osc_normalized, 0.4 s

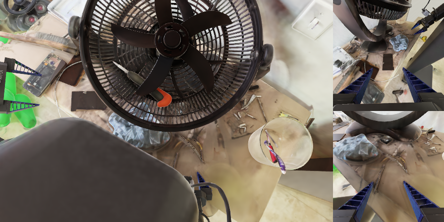R 153 -119 23, 66 39 -64, 51 -86 0, 89. L 162 380 156, 42 -73 -53, -87 -50 0, 89. Camera 150 -57 868, 19 10 -98, 48 -88 0

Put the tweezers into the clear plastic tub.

[-0.004, -0.012, -0.075, 0.004, 0.002, 0.010, -0.56, 0.000, 0.000, 0.000, 0.000, 0.000, 0.000, -0.74]
